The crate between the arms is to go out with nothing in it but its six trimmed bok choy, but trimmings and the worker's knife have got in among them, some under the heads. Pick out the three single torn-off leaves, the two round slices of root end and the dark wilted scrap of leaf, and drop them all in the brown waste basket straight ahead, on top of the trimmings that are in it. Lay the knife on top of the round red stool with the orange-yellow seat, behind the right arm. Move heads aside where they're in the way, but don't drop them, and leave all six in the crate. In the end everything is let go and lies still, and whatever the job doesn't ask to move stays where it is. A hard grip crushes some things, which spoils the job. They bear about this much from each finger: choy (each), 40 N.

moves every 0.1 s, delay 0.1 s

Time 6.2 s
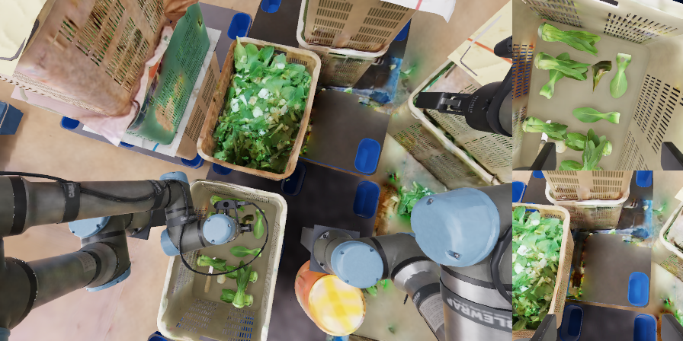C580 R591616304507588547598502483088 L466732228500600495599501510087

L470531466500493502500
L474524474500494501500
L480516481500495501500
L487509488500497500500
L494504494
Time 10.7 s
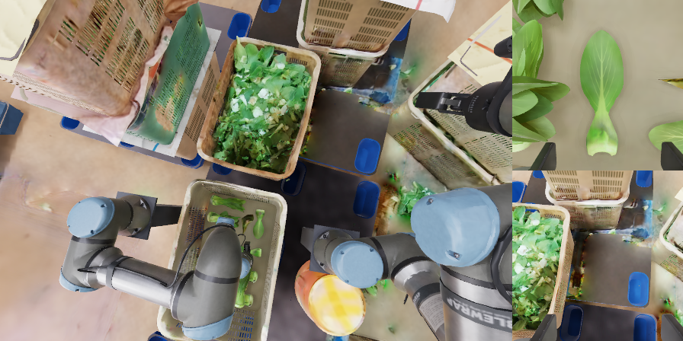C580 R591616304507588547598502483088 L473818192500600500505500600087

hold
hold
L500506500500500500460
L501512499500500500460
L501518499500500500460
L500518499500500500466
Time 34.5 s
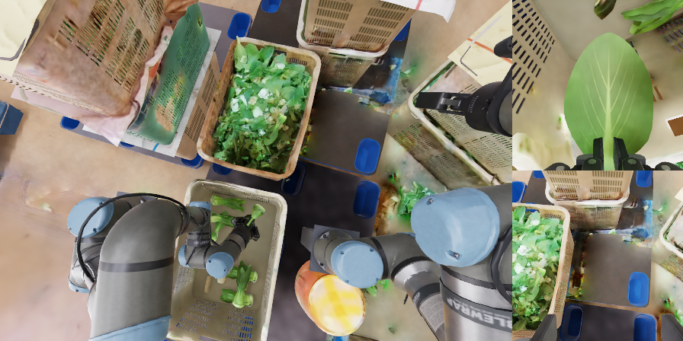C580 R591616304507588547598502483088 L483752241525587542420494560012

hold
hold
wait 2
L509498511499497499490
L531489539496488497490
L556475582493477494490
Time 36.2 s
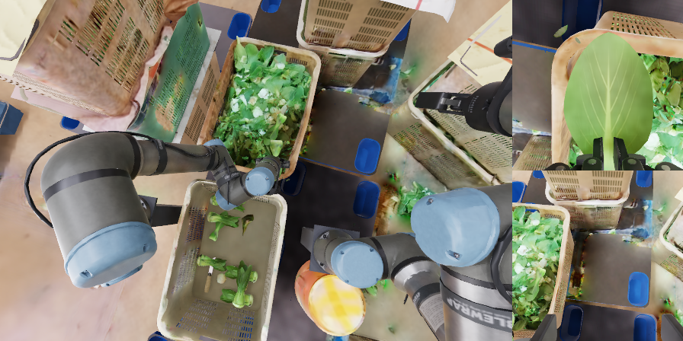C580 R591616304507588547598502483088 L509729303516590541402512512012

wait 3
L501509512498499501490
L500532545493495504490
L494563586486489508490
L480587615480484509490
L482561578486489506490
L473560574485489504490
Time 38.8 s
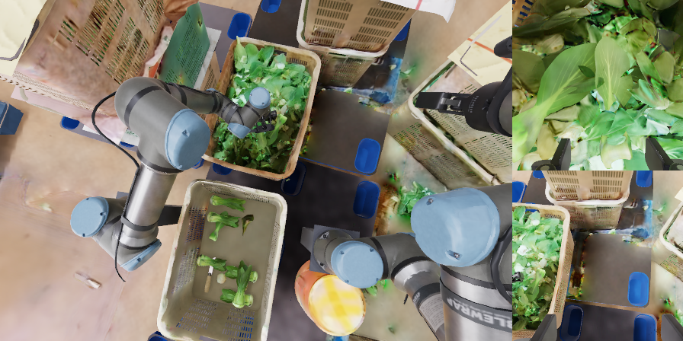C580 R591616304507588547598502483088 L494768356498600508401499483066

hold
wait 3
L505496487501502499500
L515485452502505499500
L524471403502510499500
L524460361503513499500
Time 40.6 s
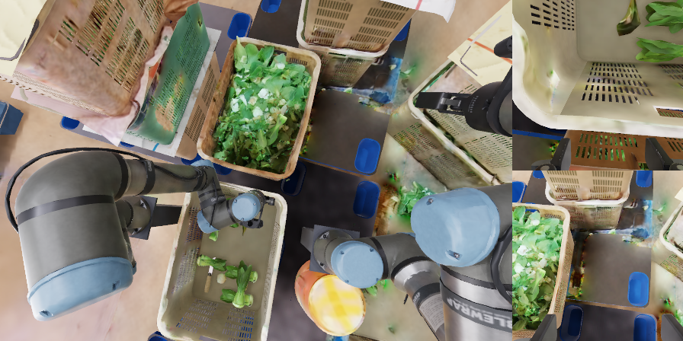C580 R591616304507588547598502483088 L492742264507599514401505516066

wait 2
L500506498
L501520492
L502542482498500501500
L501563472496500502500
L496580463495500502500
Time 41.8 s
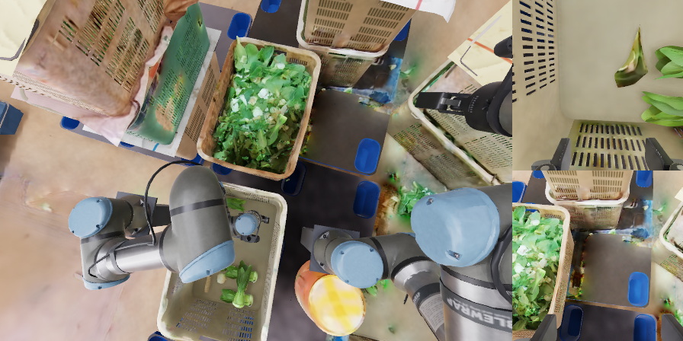C580 R591616304507588547598502483088 L482797238503600504401502515066

L452570462496500503500
L458553471497500503500
L472533482
L486515491
L496504497
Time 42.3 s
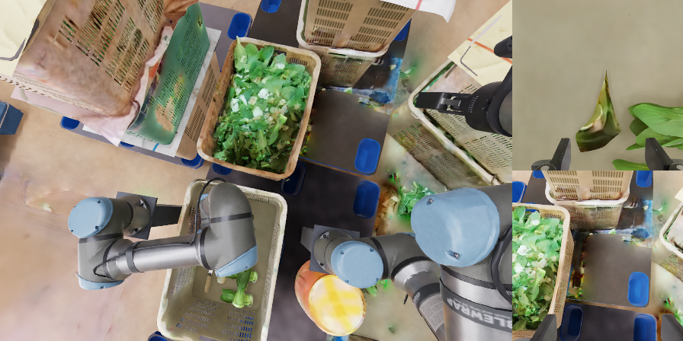C580 R591616304507588547598502483088 L466819227500600500401500515066

hold
hold
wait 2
L499506497500500500472
L499511494500500500472
L499515492500500500474
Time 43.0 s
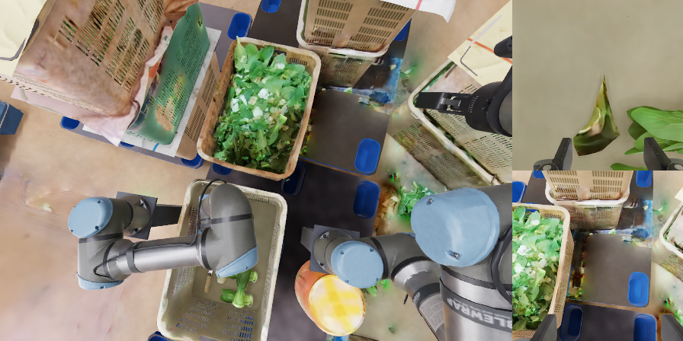C580 R591616304507588547598502483088 L466821226500600500401500515048

L499515492500501500489
L499515493
L499515493
L499515493
L499515492
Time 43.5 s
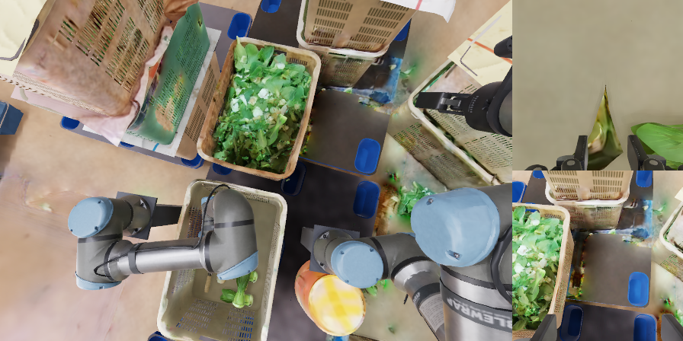C580 R591616304507588547598502483088 L466828223500600500401500516037

L499510495
L499511497
L499513500
L499517500
L499516500
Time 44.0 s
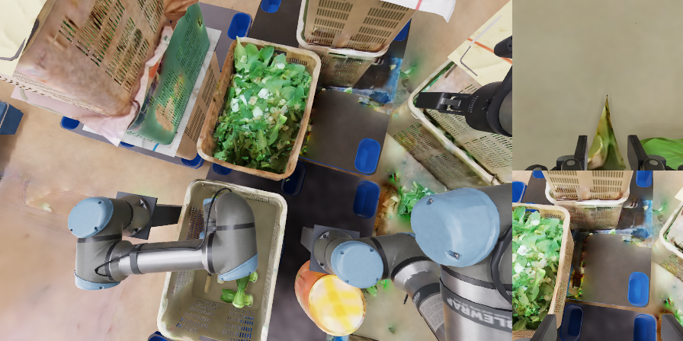C580 R591616304507588547598502483088 L465833221500600500401500516037

L500516500
L500516500
L500517500
L499517500
L499517500
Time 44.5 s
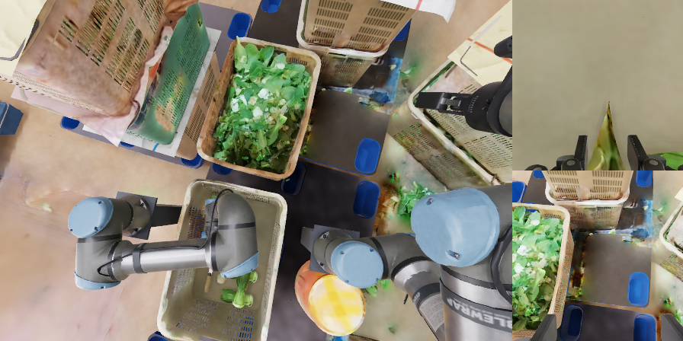C580 R591616304507588547598502483088 L466841221500600500401500516037

L499517500
L499513500
L499509500
L499505500
L499504500
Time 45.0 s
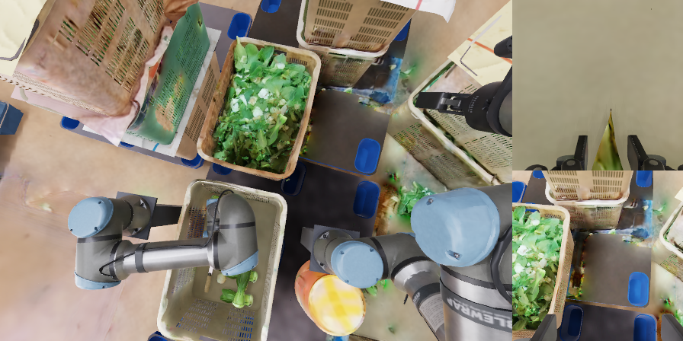C580 R591616304507588547598502483088 L465846221500600500401500516037

hold
hold
hold
hold
L500500500500500500462
L500500500500500500462
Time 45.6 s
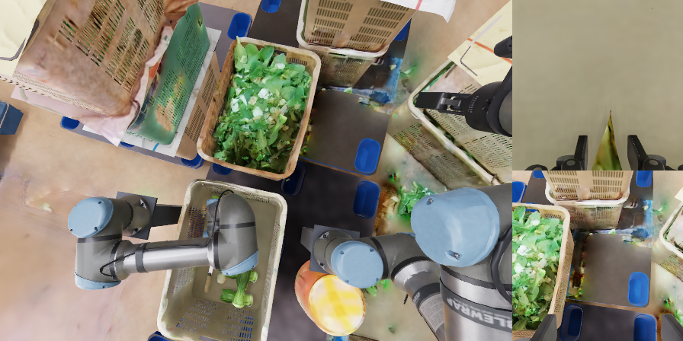C580 R591616304507588547598502483088 L465847221500600500401500516035

L500500500500500500464
L500500500500500500480
L500500500500500500485
L500500500500500500485
L500500500500500500485
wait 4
L500494500
L500488500
L501483500
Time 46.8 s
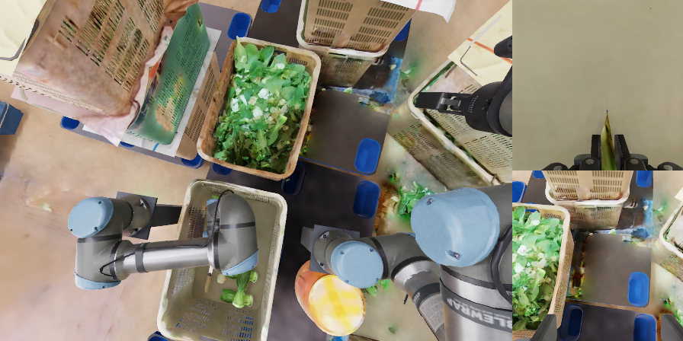C580 R591616304507588547598502483088 L465845221500600500401500516015

L502482500
L502482500
L502482500
L502482500
L502482500
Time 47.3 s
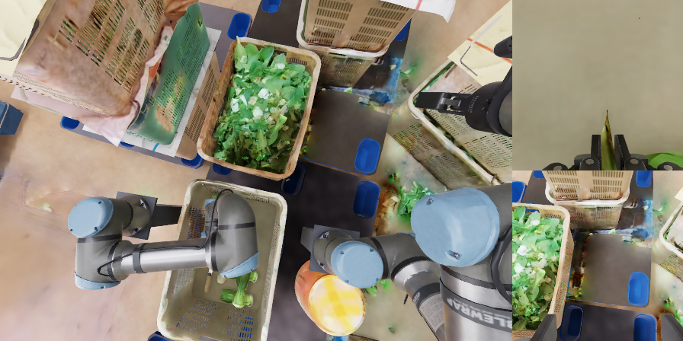C580 R591616304507588547598502483088 L465838221500600500401500516015

L502482500
L502482500
L502488500
L502494500
L502499500
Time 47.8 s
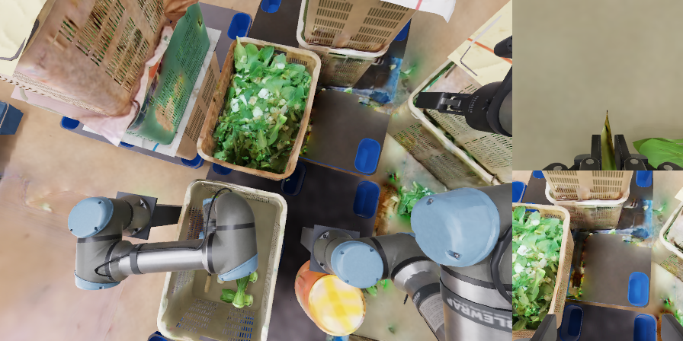C580 R591616304507588547598502483088 L465832221500600500401500516015

L502499500
L502499500
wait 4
L502497501
L508489502501501500490
L516476504
L524463506503501499490
L530451508503501499490
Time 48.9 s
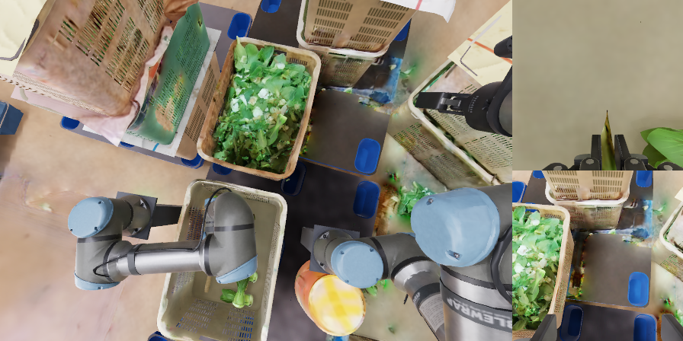C580 R591616304507588547598502483088 L470824222500600501401500517015

L533440509504501498490
L533430510504502498490
L530422510504502498490
L525416510505502498490
L519411510505502498490
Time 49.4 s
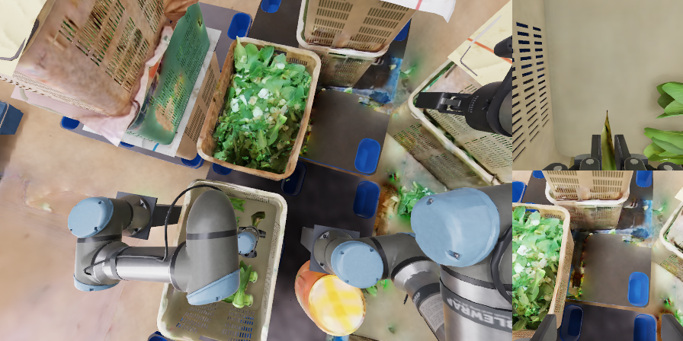C580 R591616304507588547598502483088 L485792227503600508402502519015

L511410510505502498490
L504410509505502498490
L496414508505502498490
L490419507505502498490
L485426507505502499490
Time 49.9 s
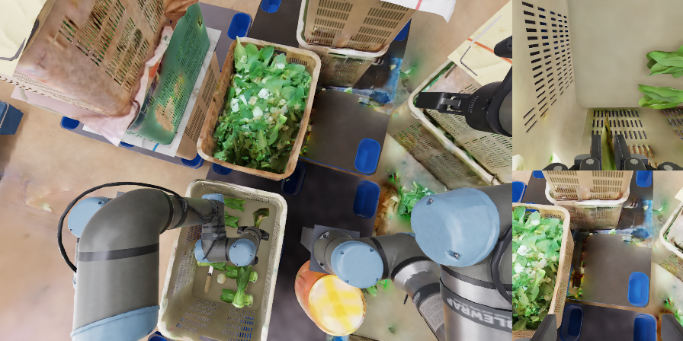C580 R591616304507588547598502483088 L486752231507599516403503522015

L481434506505502499490
L479443506504502499490
L478453505503501498490
L481464504
L485474503502500499490
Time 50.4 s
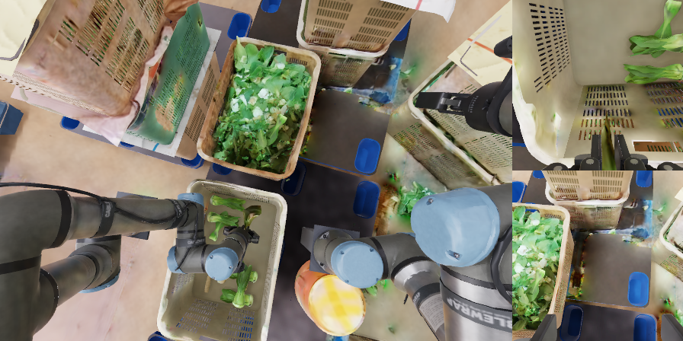C580 R591616304507588547598502483088 L478726233510597521403504525014

L490485502
L495494502
L498500501
hold
hold
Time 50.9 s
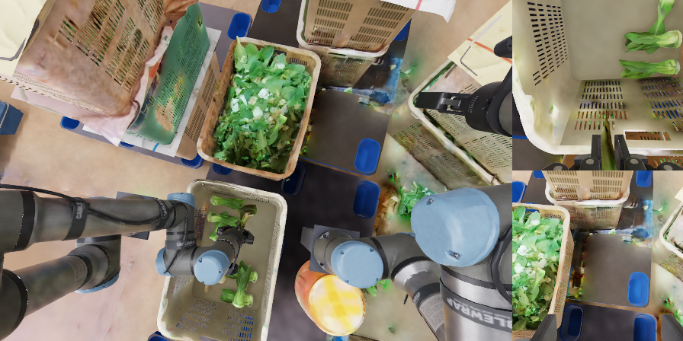C580 R591616304507588547598502483088 L475722233510597522403504525014

hold
L504502505
L518505518499498502490
L539510538498495503490
L556517562497493504490
L565524586495491504490
L566532610494490504490
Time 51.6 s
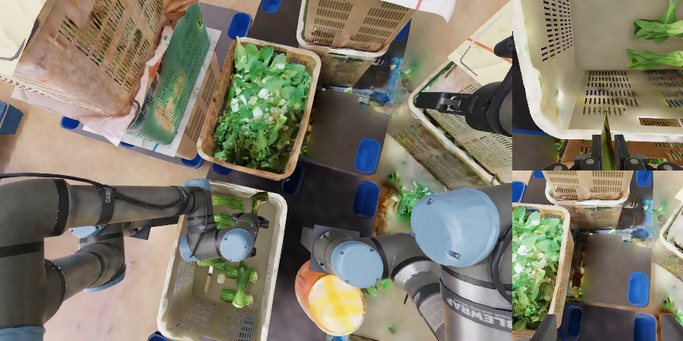C580 R591616304507588547598502483088 L493728254505598520402501517014

L560541632493488503490
L535530590495492502490
L523534599495492502490
L514541618494491501490
L511537606495492501490
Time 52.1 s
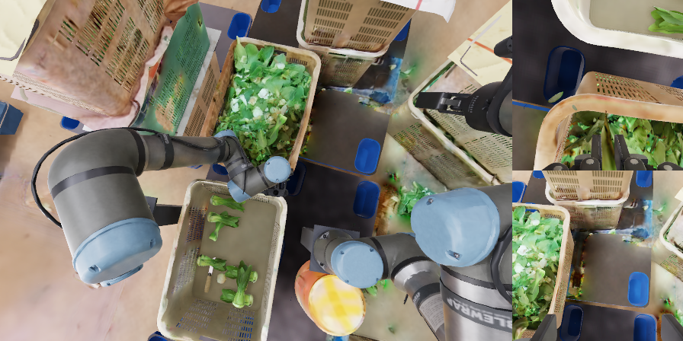C580 R591616304507588547598502483088 L512744306499599511400499502014

L496539601495493500490
L485544609495492500490
L486538597496493499490
L479535581496494499490
L474534576496494499490
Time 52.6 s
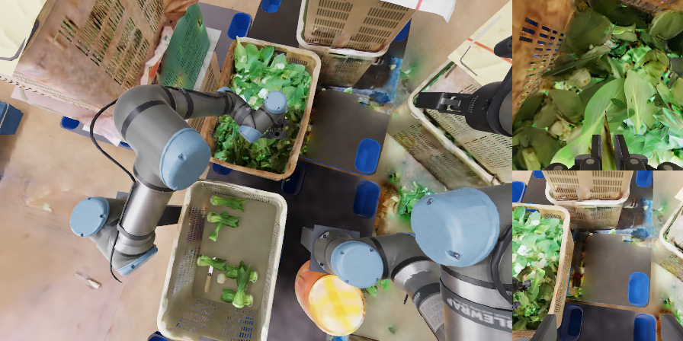C580 R591616304507588547598502483088 L508760347499600504400499492014

L467540588496493499490
L476526552497496499490
L488512522
L496504505
hold
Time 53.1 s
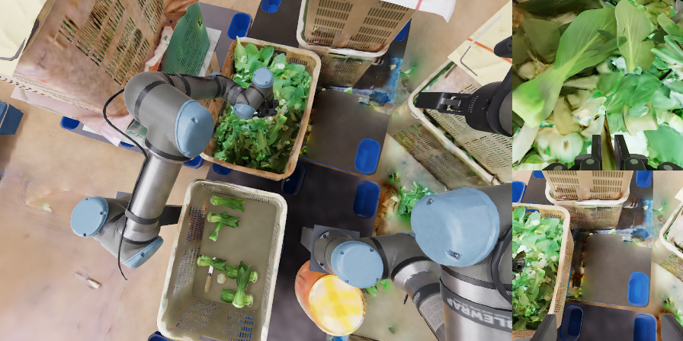C580 R591616304507588547598502483088 L499771371500600500401500486014

hold
hold
L499499500500500500540
L499498500500500500540
L500493501500500500540
L501488502500500500540
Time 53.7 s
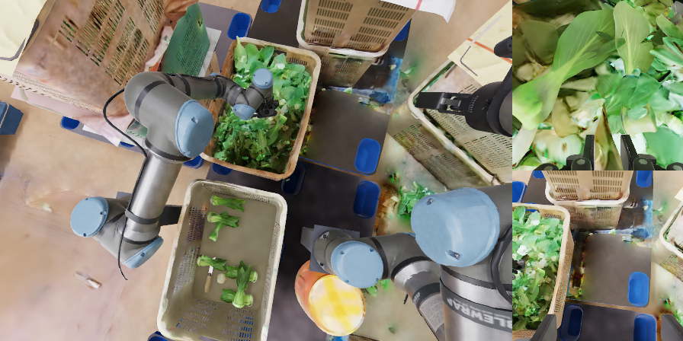C580 R591616304507588547598502483088 L499771370500600500401500486037

L501489501500500500528
L500494501501500500517
L500497501501500500505
L501497501
L501497501
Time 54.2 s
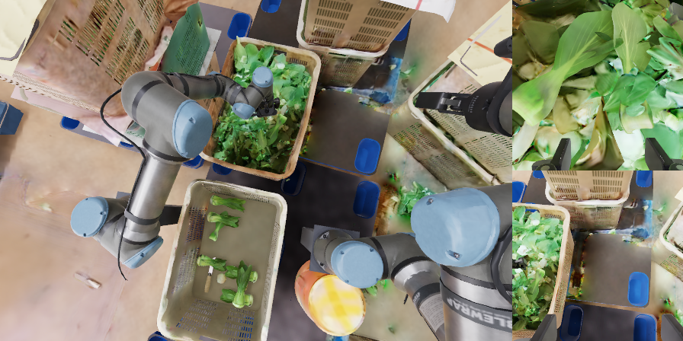C580 R591616304507588547598502483088 L498769370500600500401500486065

L501497501
L501498501
hold
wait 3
L503498491
L510493468501501501500
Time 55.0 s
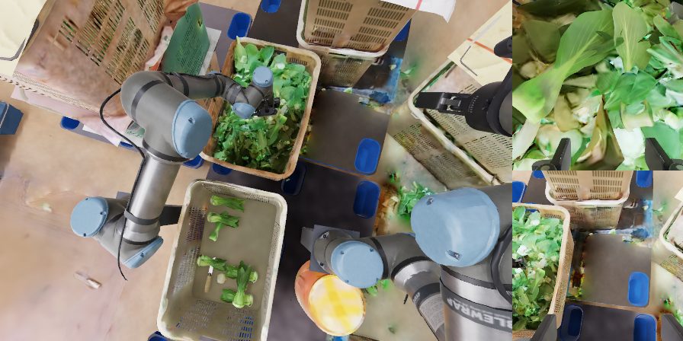C580 R591616304507588547598502483088 L499768370500600500401500486065

L516485434503503503500
L517478401505505504500
L511473377507507505500
L500471364509508504500
L485469361510508503500
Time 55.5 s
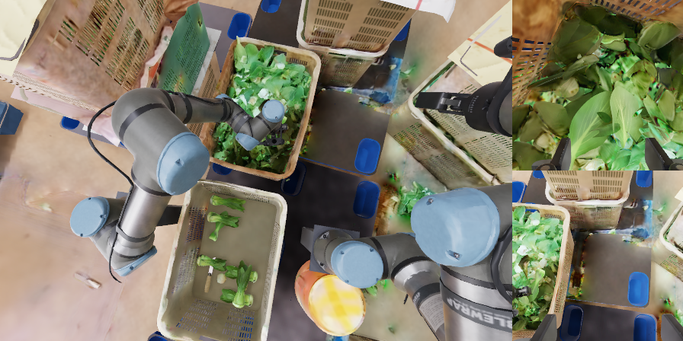C580 R591616304507588547598502483088 L504758326494599509400495494065

L470469368510507502500
L460472383509507501500
L456476404508506500500
L460482428507505499500
L472489456504503499500
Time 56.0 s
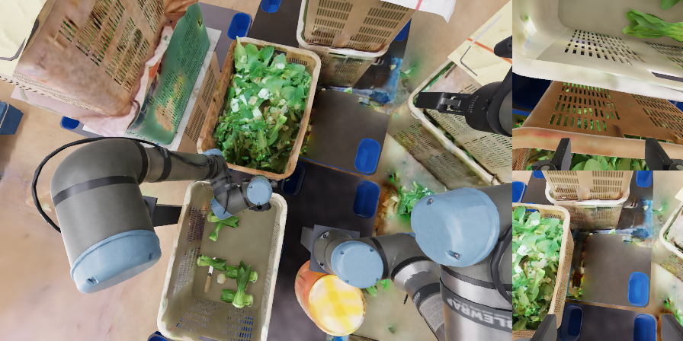C580 R591616304507588547598502483088 L488746275495597524400494503065

L487496482
L497499496
hold
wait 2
L501506494
L506521478497500499500
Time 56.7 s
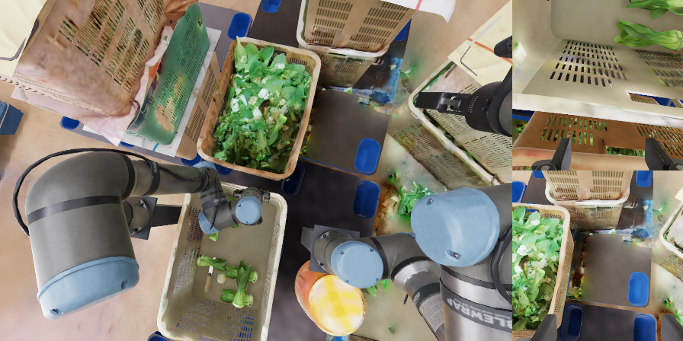C580 R591616304507588547598502483088 L485745270495597525400494504065

L510542454493500497500
L510563429489501496500
L503578409487501496500
L490588395485501497500
L474592388484500499500
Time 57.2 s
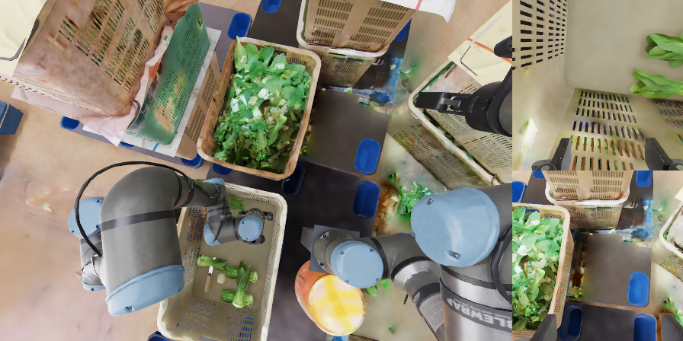C580 R591616304507588547598502483088 L488772238501600509400501506065

L457591389483500500500
L443585396484500502500
L433574409485500503500
L433560427488500505500
L442545447491500504500
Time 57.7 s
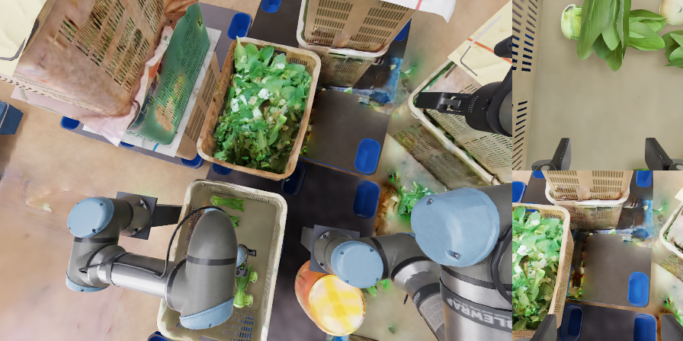C580 R591616304507588547598502483088 L466806196500599486400500506065

L461528469494500503500
L481513487497500501500
L495503498
hold
hold
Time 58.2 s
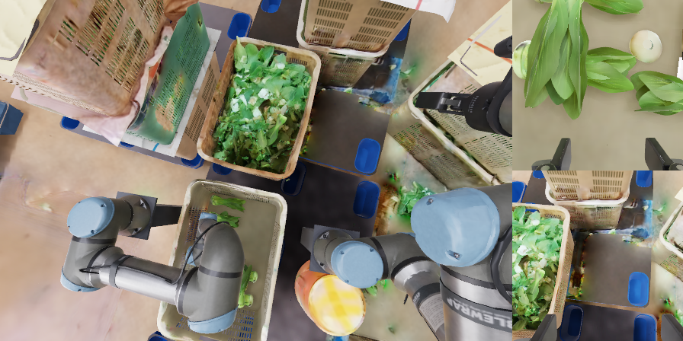C580 R591616304507588547598502483088 L454815185497598479400498506065

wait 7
L513499471496502497500
L530491413488506490500
L533485386483508489500
L519486422488506492500
L506494475496502498500
L502498499
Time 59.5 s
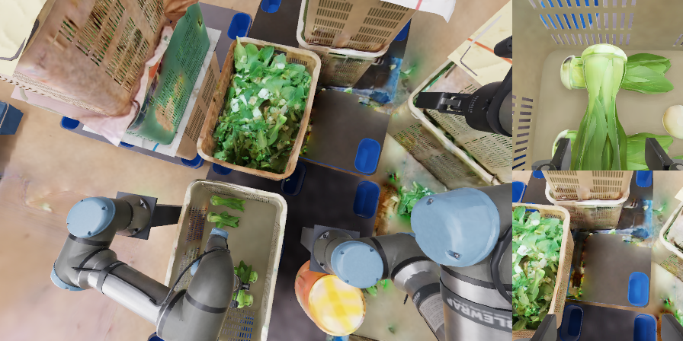C580 R591616304507588547598502483088 L462812155505593464401510513065

hold
L502498499
L502499499
hold
hold
hold
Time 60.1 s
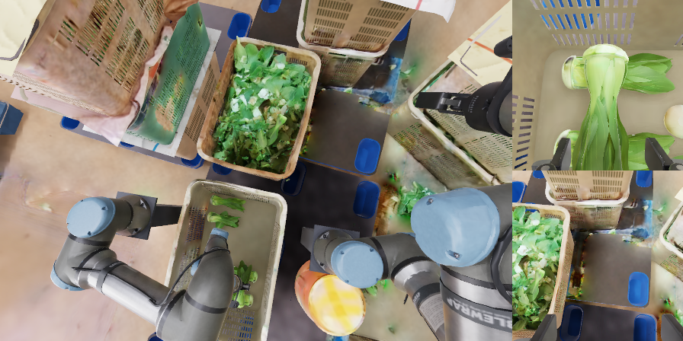C580 R591616304507588547598502483088 L463812155505593465401510513065

hold
L500504496
L501509492500502500500
L501514490500503500500
L500515491500504500500
L499512493
L498513494
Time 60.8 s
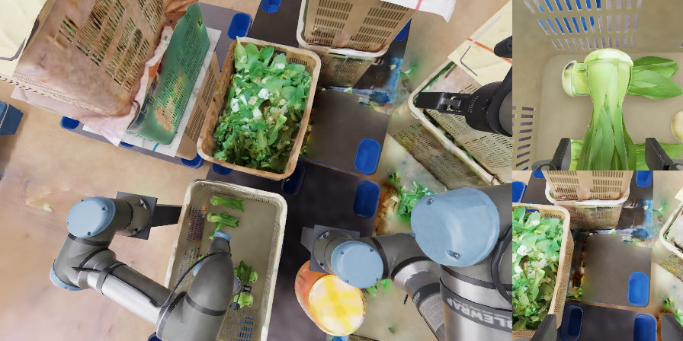C580 R591616304507588547598502483088 L464816151504593464402510516065

L498515495
L498518495
L498517495
L498517495
L498517495
